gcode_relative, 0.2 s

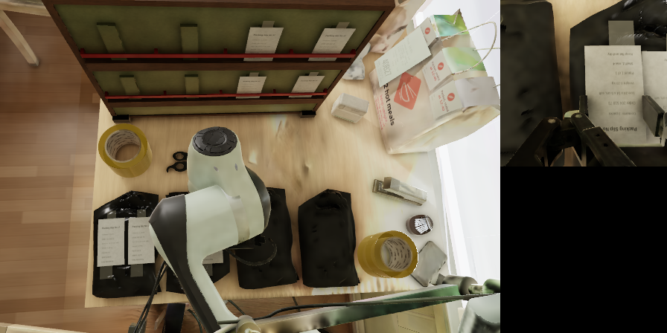R 532 -116 68, -34 -5 -94, -19 98 2, 56. Camera 469 -108 899, 28 -9 -96, 14 -98 13

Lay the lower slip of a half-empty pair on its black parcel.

G91 G1 X-0.3 Y-0.2 Z0.2 A0.0 B0.0 C0.0 S43.0
